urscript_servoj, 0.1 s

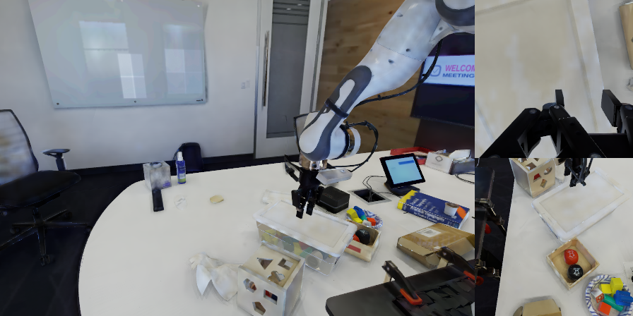R joints 13 25 4 -132 8 154 -9, 482 169 188, -8 8 -99, -29 95 11, 46. Camera -151 621 662, 89 -29 -35, -30 -95 1
servoj([0.2332, 0.4381, 0.0703, -2.2952, 0.1480, 2.6810, -0.1540])
rq_move(121)

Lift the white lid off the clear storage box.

servoj([0.3031, 0.4227, 0.0486, -2.3012, 0.0620, 2.6968, -0.1310])
rq_move(122)
